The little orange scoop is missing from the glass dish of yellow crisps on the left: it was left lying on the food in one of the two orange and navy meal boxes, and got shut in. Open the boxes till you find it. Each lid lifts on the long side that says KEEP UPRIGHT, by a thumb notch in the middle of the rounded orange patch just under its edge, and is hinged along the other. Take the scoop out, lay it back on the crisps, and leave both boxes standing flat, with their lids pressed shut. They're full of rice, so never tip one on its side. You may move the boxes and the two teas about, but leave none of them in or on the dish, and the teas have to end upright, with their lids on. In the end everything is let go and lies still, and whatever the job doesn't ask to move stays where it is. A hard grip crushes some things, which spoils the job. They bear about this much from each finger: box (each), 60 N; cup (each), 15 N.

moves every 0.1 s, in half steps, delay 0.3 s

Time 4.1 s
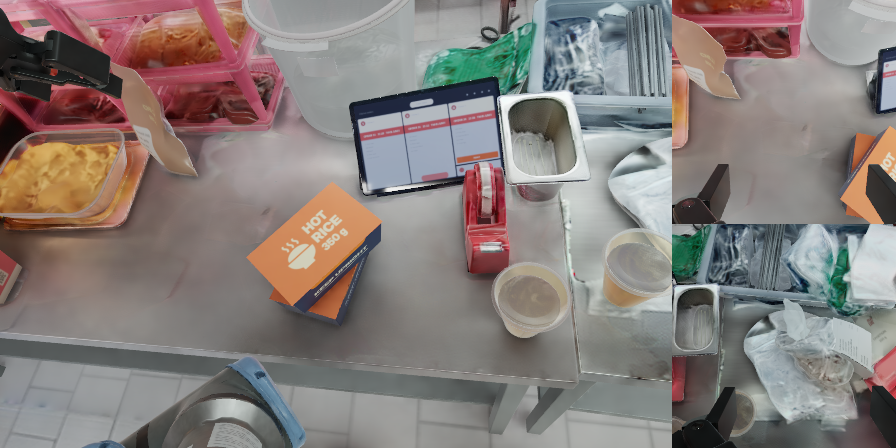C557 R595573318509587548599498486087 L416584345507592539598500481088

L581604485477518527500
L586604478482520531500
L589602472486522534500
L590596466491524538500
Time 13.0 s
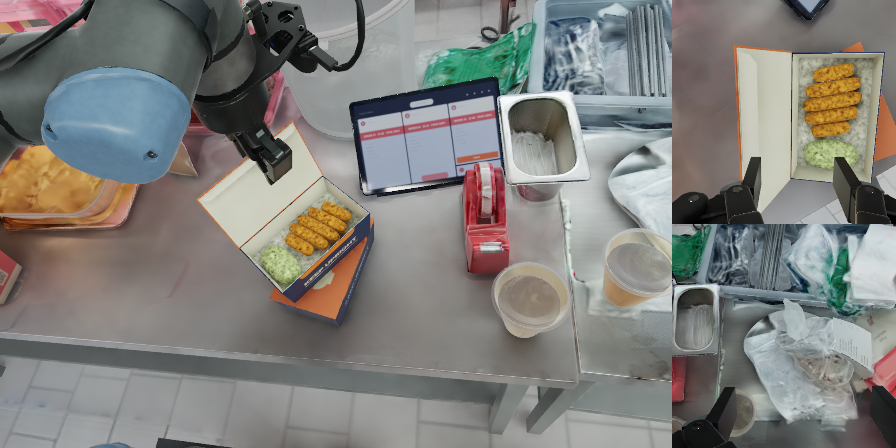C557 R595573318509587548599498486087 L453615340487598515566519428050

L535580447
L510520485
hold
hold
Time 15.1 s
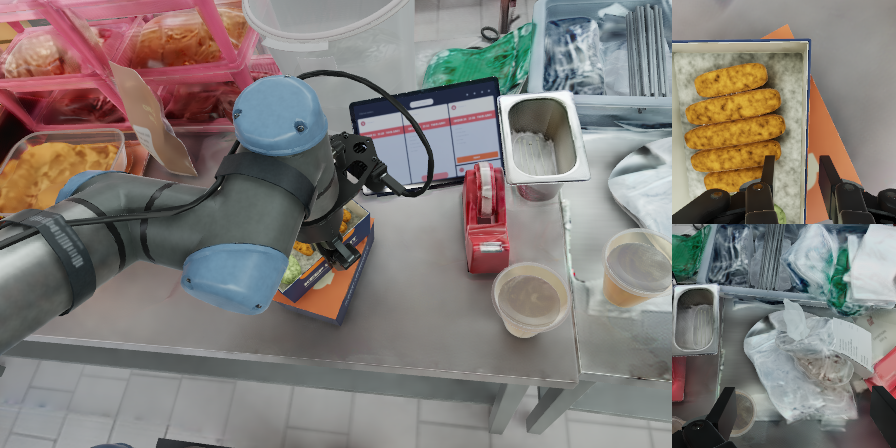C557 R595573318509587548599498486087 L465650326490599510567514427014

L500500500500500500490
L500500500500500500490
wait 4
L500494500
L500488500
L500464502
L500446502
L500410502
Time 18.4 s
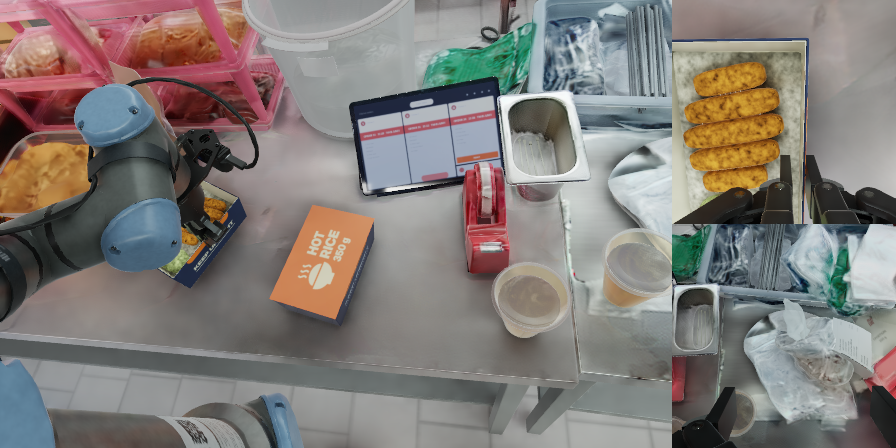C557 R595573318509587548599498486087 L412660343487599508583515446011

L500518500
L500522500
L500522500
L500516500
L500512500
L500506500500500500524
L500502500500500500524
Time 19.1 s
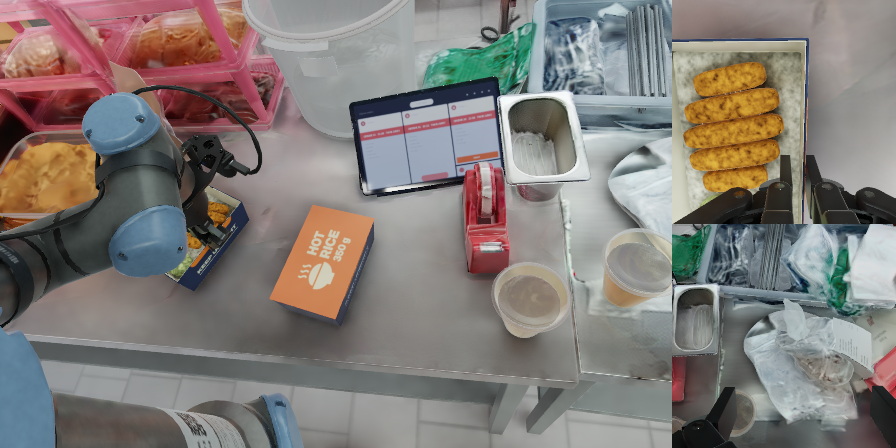C557 R595573318509587548599498486087 L412664343487599508583515446011

L500500500500500500524
L500500500500500500513
hold
hold
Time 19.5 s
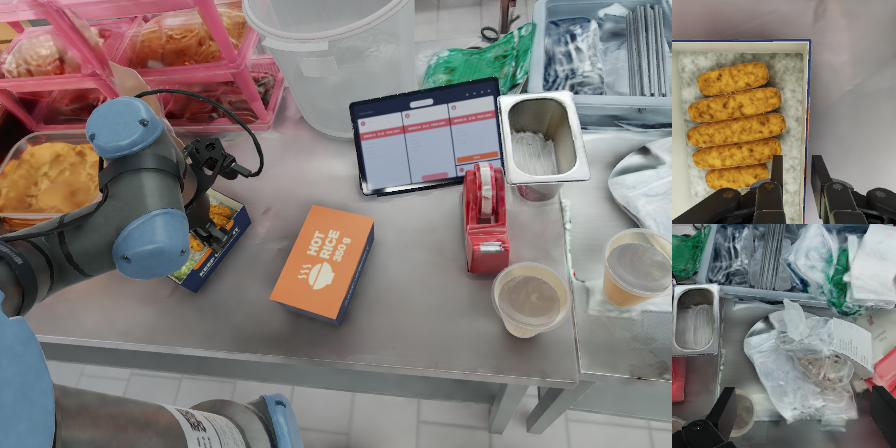C557 R595573318509587548599498486087 L412664343487599508583515446033

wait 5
L500478500
L500456500
L500416502
L500394500
L500376502
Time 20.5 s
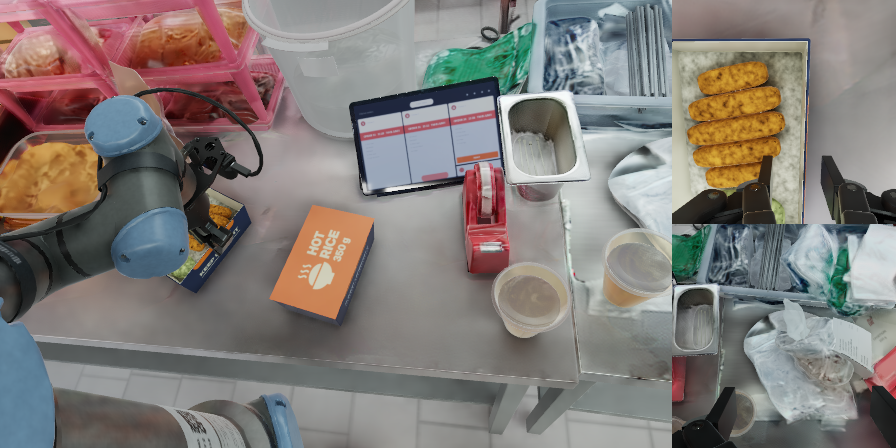C557 R595573318509587548599498486087 L412661343488599508583515446034

L500376500
L500376500
L500376500
L500422500
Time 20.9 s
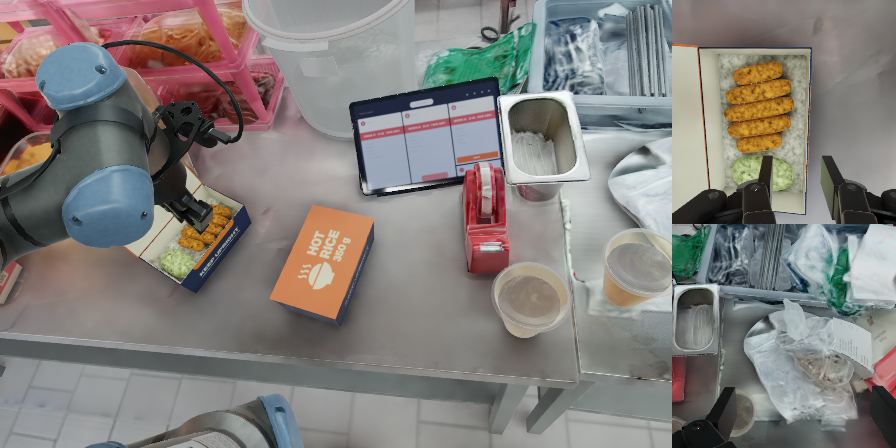C557 R595573318509587548599498486087 L412641343488599508583515446034

L500466500
L500500500
hold
hold
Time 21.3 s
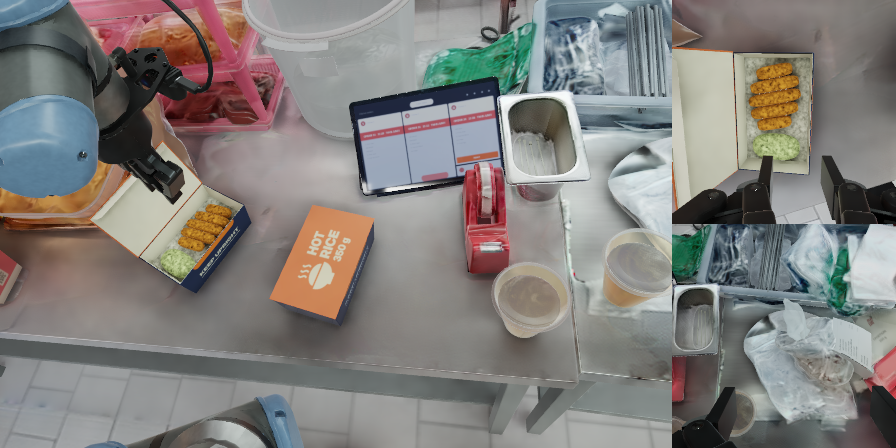C557 R595573318509587548599498486087 L412625343488599508583515446034

L482496517498500498500
L435490557496500497500
L370490602493500491500
L321498625492500489500
L311508610494498489500
L358514571495500493500
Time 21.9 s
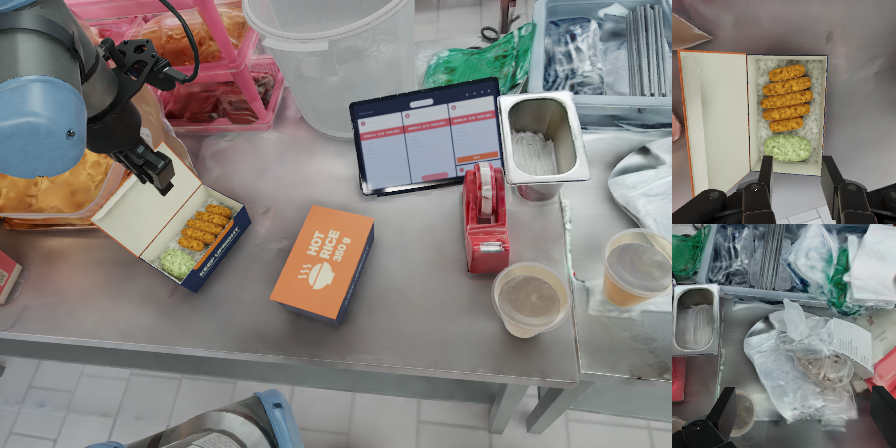C557 R595573318509587548599498486087 L402624352490599506583512445034

L430510532
L483504506
hold
hold
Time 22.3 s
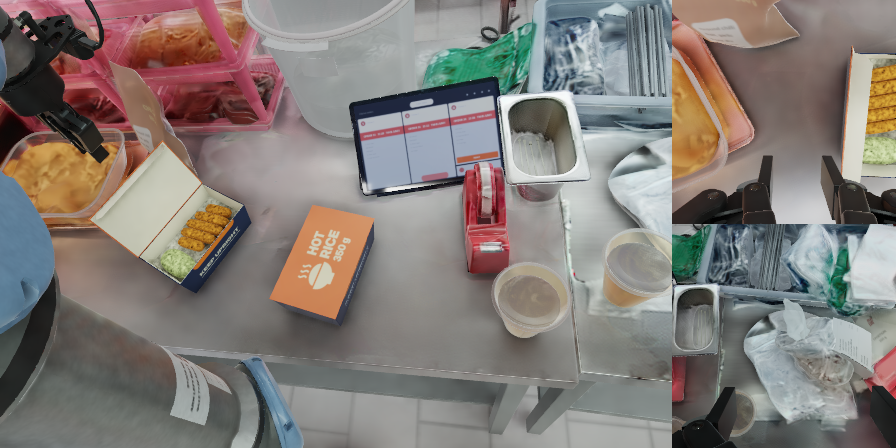C557 R595573318509587548599498486087 L375625368495600502584506445034

hold
L498526500
L498574500
L500594500
L502562498
L500520500
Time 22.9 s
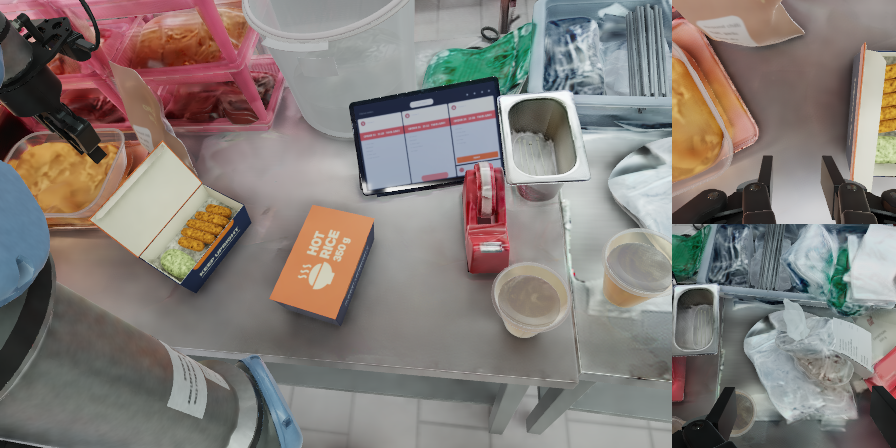C557 R595573318509587548599498486087 L375630368495600503583506445034

hold
hold
hold
hold
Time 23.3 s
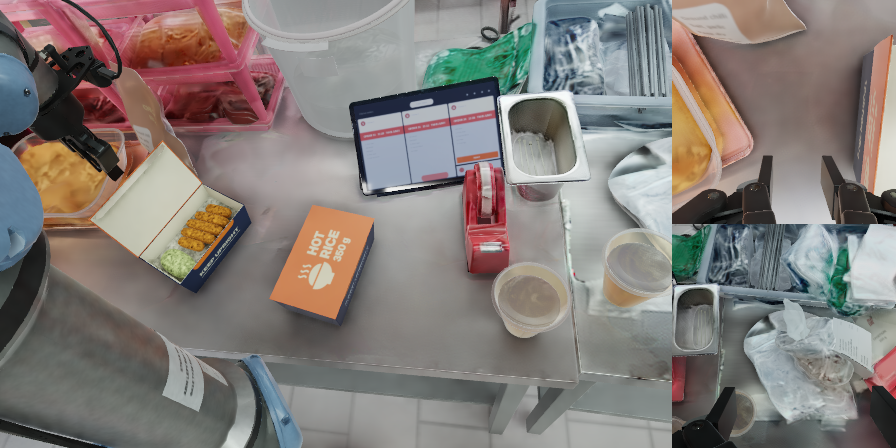C557 R595573318509587548599498486087 L375638368495600502584505445034

L547500474
L627506421
L658508396
L598506432
L528502480
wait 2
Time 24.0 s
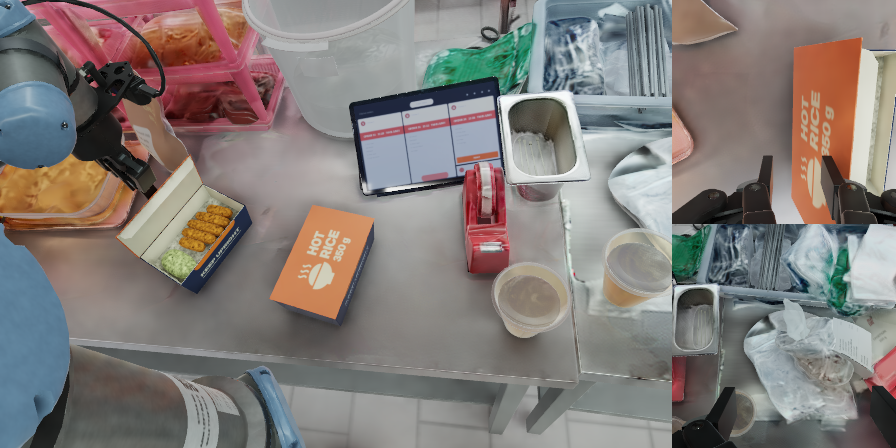C557 R595573318509587548599498486087 L396639354495600503583506445034

hold
L509526495
L532582484
L554630467
L554618463
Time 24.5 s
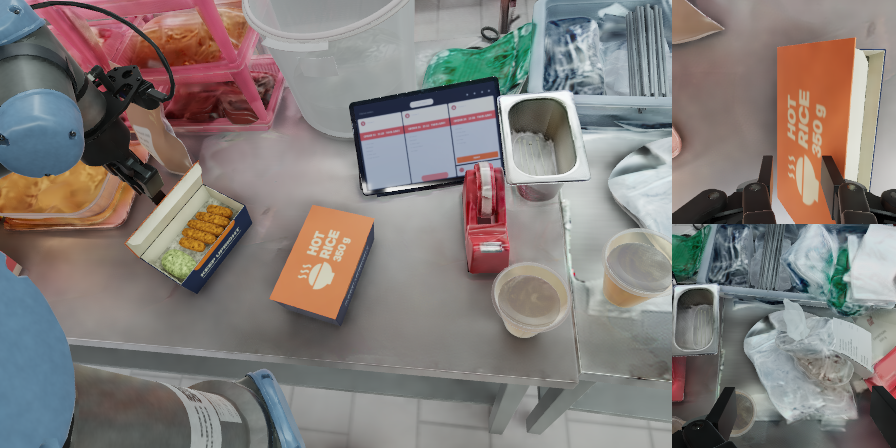C557 R595573318509587548599498486087 L396640354495600503584506445034

L529562476
L509516493
hold
hold
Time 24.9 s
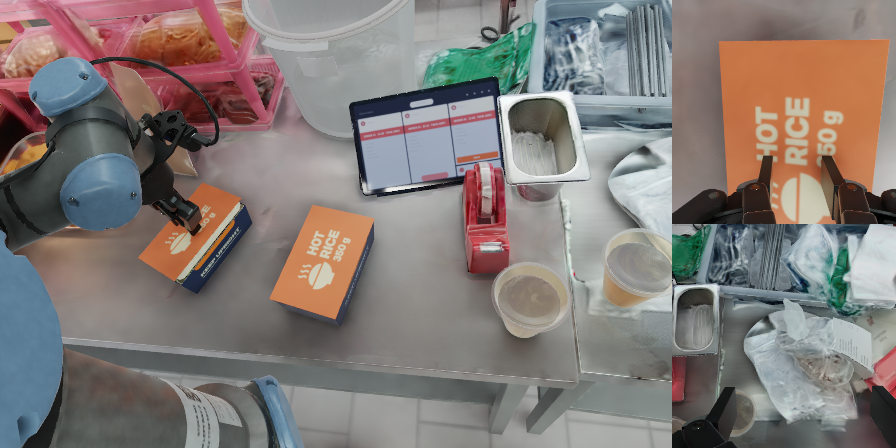C557 R595573318509587548599498486087 L404659349495600503584506445034

hold
L500502500
L500504500
hold
L500504500
hold
L500504500
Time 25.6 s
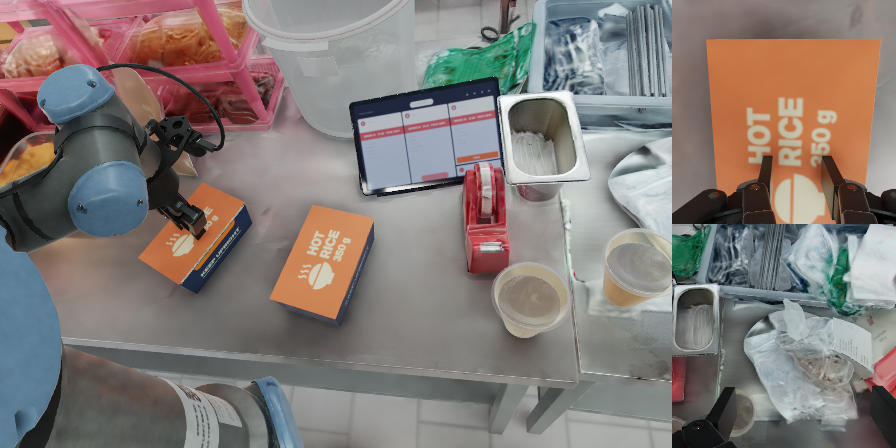C557 R595573318509587548599498486087 L404659349495600502584505445034

hold
hold
L500502498
hold
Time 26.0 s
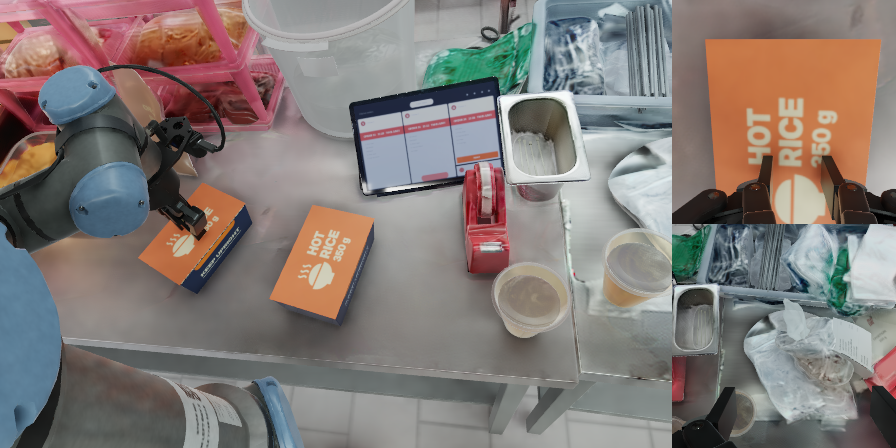C557 R595573318509587548599498486087 L404660349495600502584505445034

L500502500
hold
L500502500
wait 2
L500502500
hold
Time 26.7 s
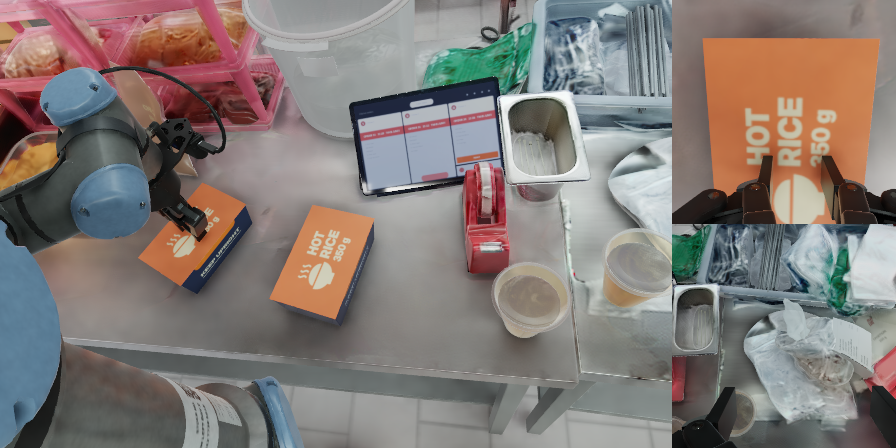C557 R595573318509587548599498486087 L404660349495600503584506445034

hold
L500502500
hold
L500502500
L500500500
hold
L500498500
L500496500
hold
L500484502
L500474502
L500434502
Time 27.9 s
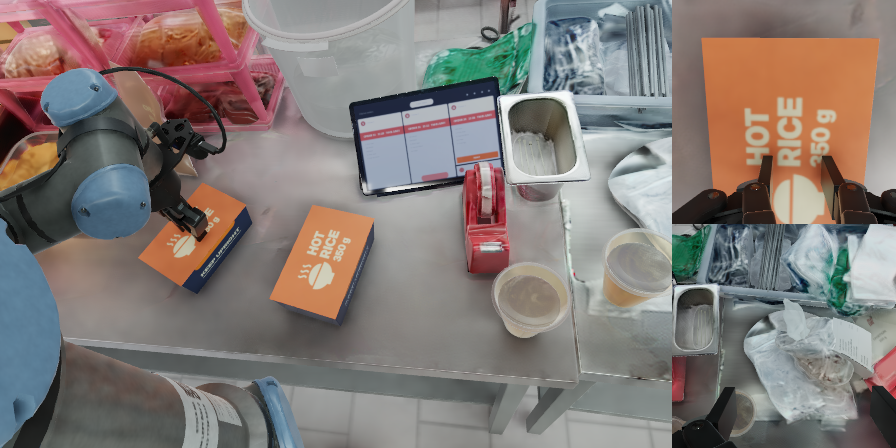C557 R595573318509587548599498486087 L404660348495600502584505445034

L500404502
L500422502
L500466502
hold
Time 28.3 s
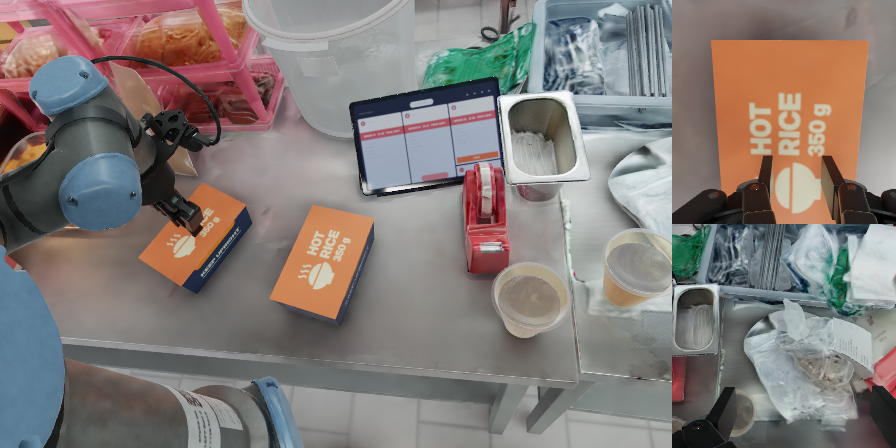C557 R595573318509587548599498486087 L404650349495600502583505445034

hold
L504500499
L514502498498498502500
L530506498495496505500
L546508496493494509500
L560510494491492511500
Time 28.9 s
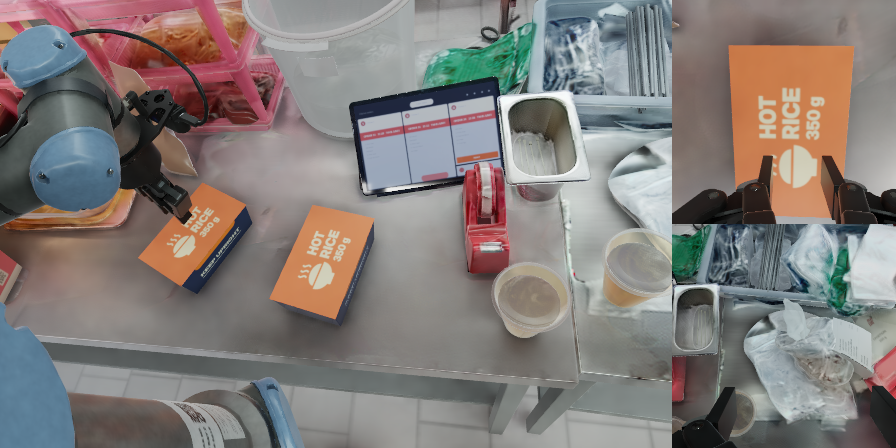C557 R595573318509587548599498486087 L406647348494600502584506446034

L569512489492492515500
L579512485490490517500
L586512482493490521500
L592510480497490525500
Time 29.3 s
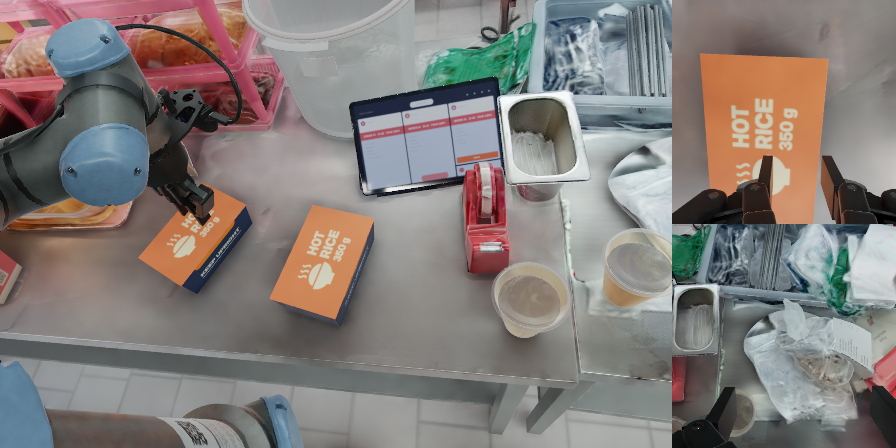C557 R595573318509587548599498486087 L415648347488599497586509449034

L596510475502492528500
L597506471506492529500
L599504469508492531500
L598502467514494530500
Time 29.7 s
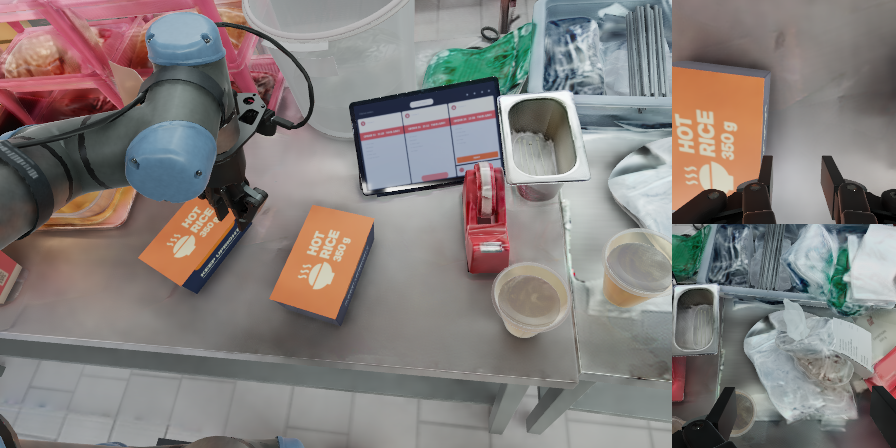C557 R595573318509587548599498486087 L431650343473596493586520454034

L596500467518496530500
L592500465524498527500
L586498466525500523500
L580496465527502519500
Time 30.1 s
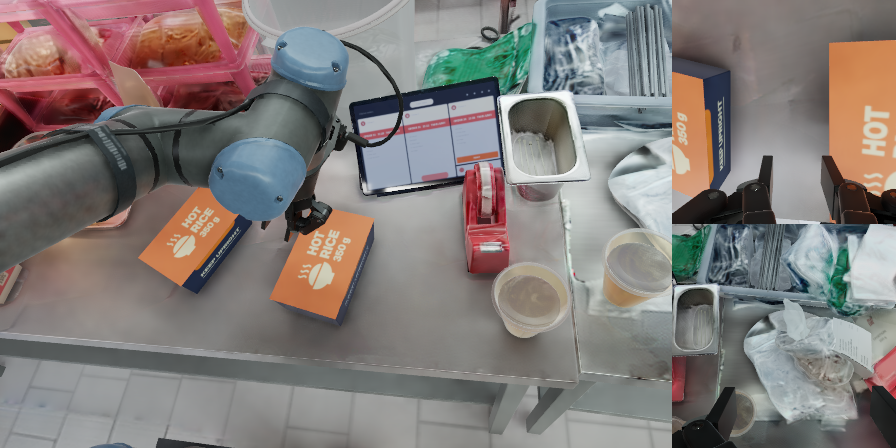C557 R595573318509587548599498486087 L449651337455589499582540460034

L574494466524502517500
L564496469524502513500
L553496475519504510500
L538496481515504506500
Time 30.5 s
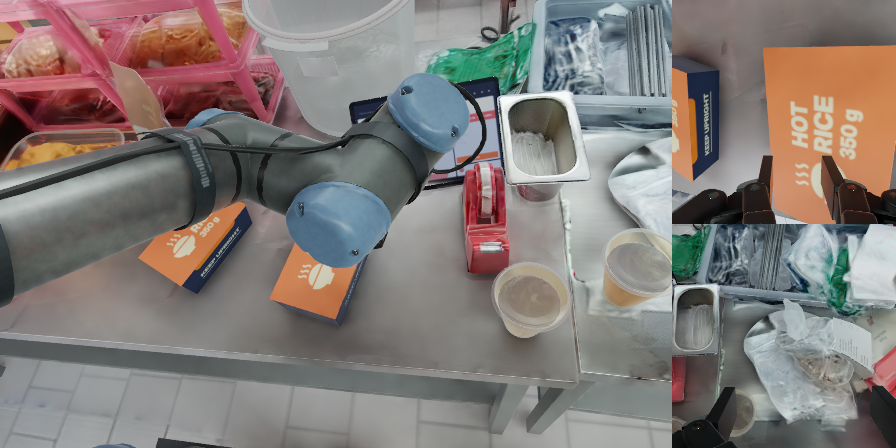C557 R595573318509587548599498486087 L466650330443581515575559468034

L524498487509502505500
L511500494
hold
hold
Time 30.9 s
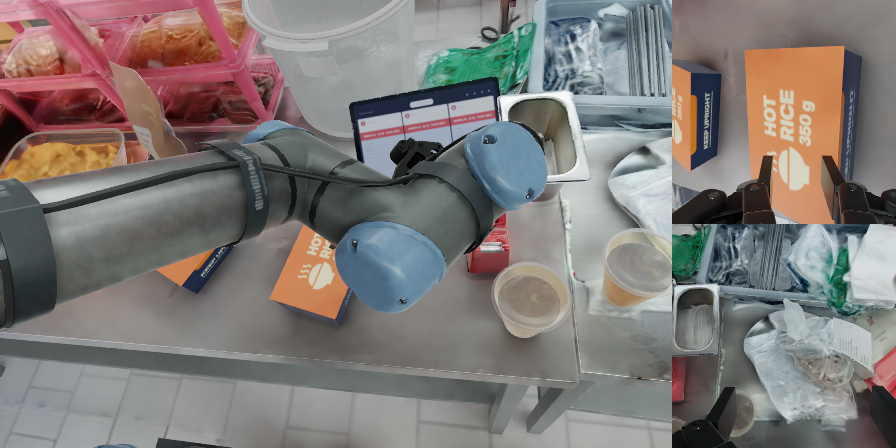C557 R595573318509587548599498486087 L472650327440577522572564472034

hold
hold
L496510501500500500516
L492522501500500500516
L490532501500500500515
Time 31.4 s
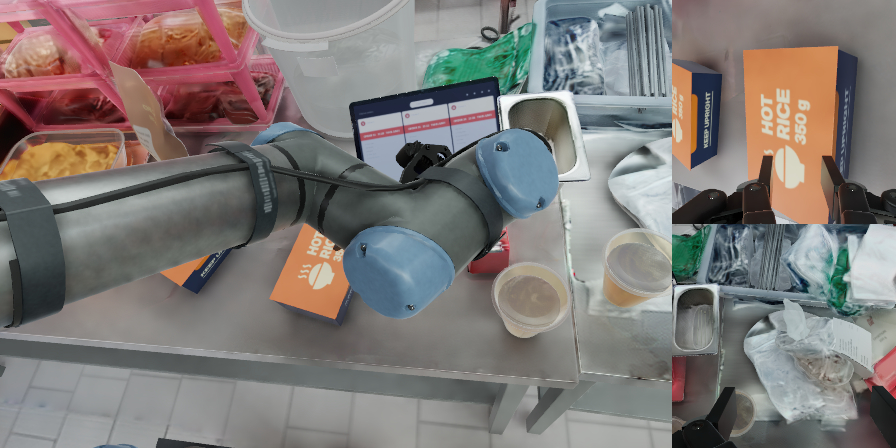C557 R595573318509587548599498486087 L473650327440577523571564473034

L488532504
L488532504
L488532502
L490532501
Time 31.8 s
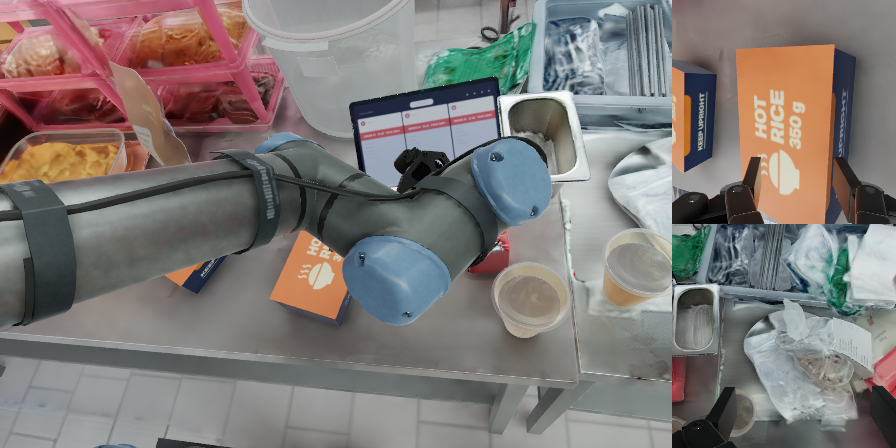C557 R595573318509587548599498486087 L472654327440577523572564473050

L492522501
L488510504
L484502504
L483498506
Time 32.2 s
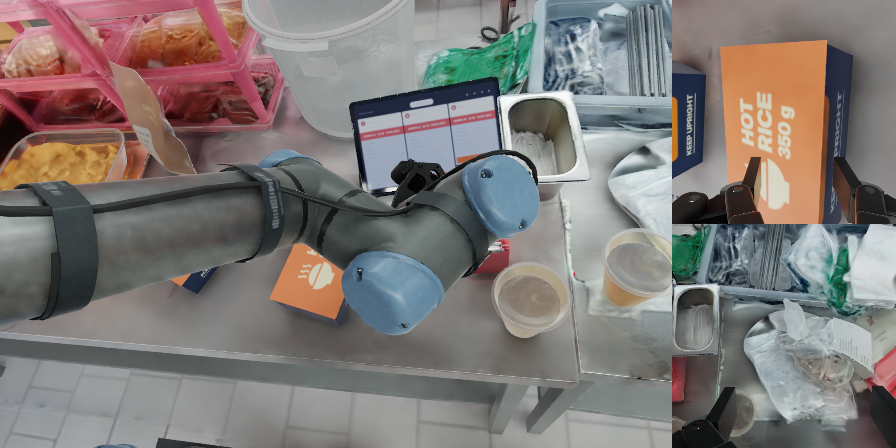C557 R595573318509587548599498486087 L470660327440577523572564473050

L487494506
L488490504
L488490504
L488490504
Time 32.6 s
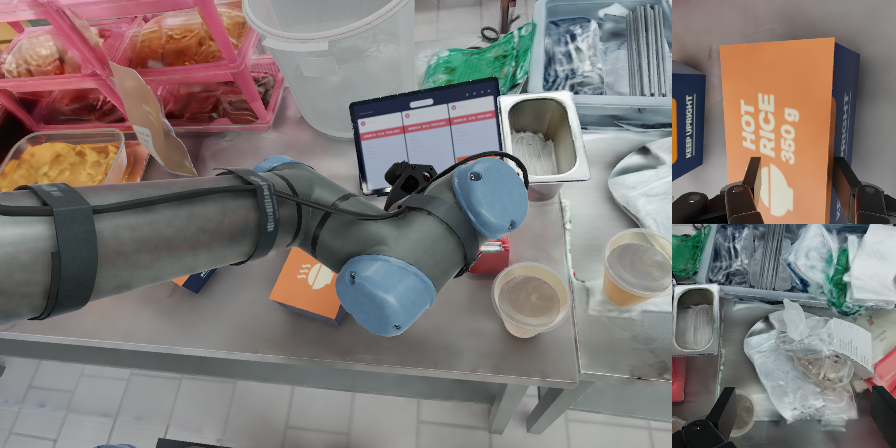C557 R595573318509587548599498486087 L467659328440577523571564473050

L488492504
L488492504
L488492504
L488488504
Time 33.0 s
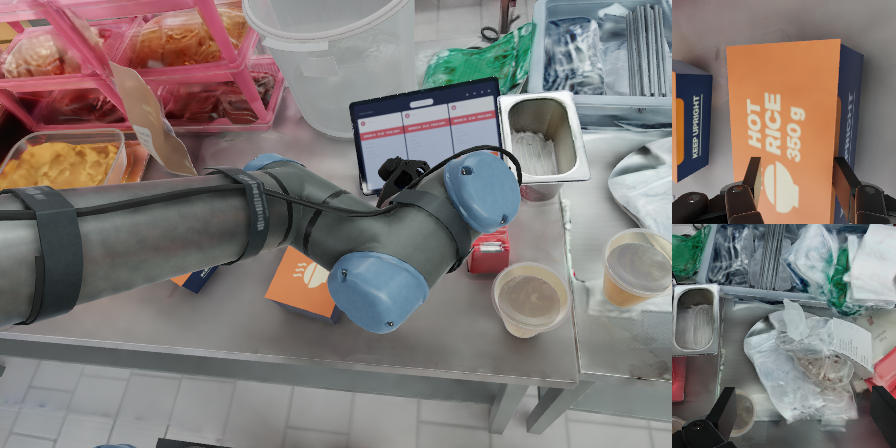C557 R595573318509587548599498486087 L466658329440577523571564473050

L490488503
L494498501
L500508500
L498510500
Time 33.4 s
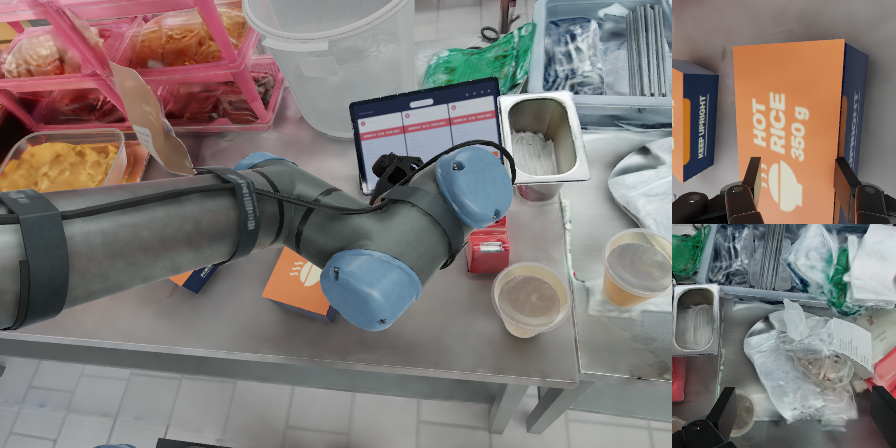C557 R595573318509587548599498486087 L464656329440577523572564473050

L494506501
L490500501
L490496503
L492490503
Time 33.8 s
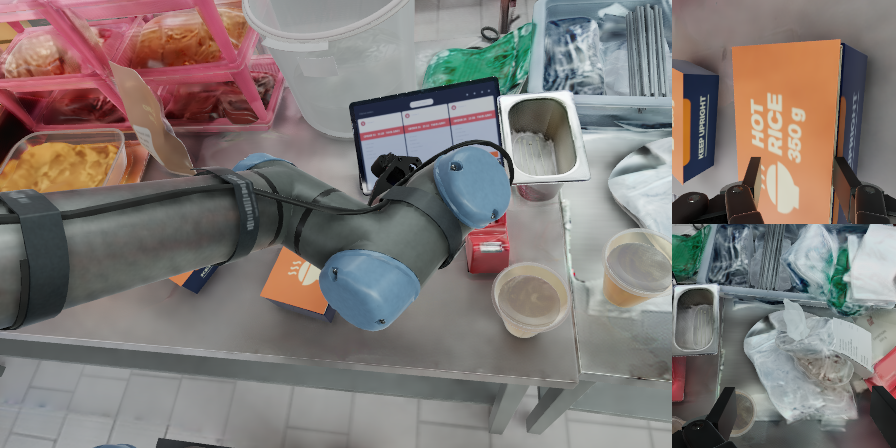C557 R595573318509587548599498486087 L464657329440577523571564473050

L492486503
L492476503
L492468503
L487456506499500494500
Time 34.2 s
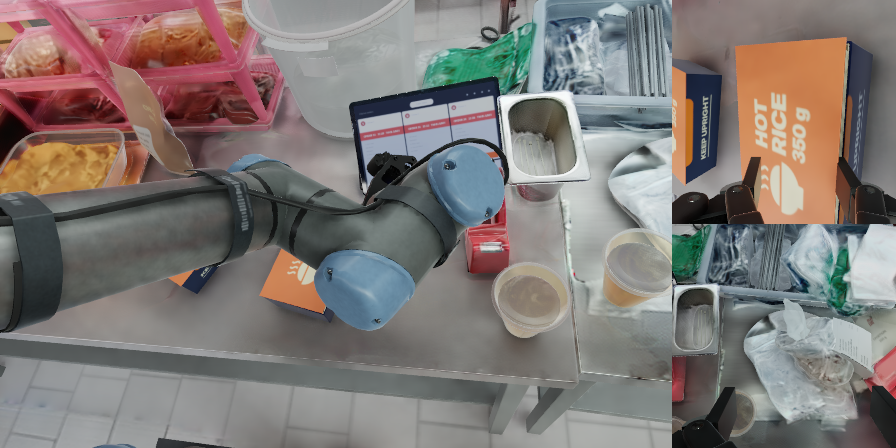C557 R595573318509587548599498486087 L463656330440577523571564473050

L479448509497500490500
L468444514494500483500
L460444515491500481500
L446444521493500477500
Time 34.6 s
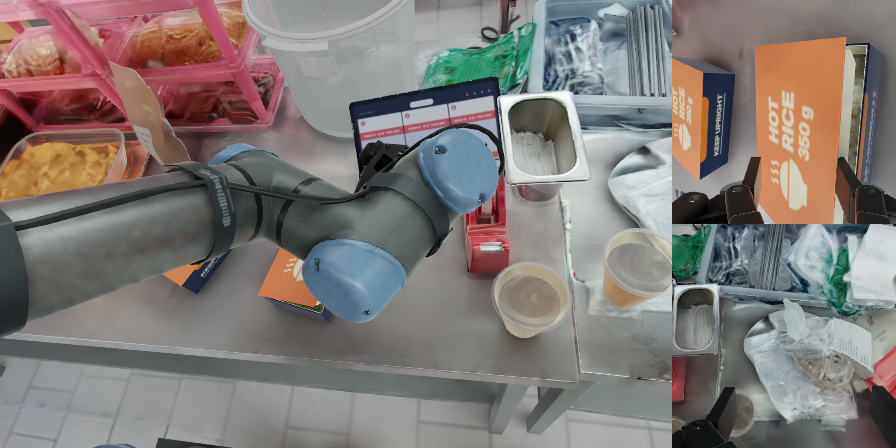C557 R595573318509587548599498486087 L460649331442578522573562472050

L436444523491500477500
L456466516494500485500
L481486507497500494500
hold
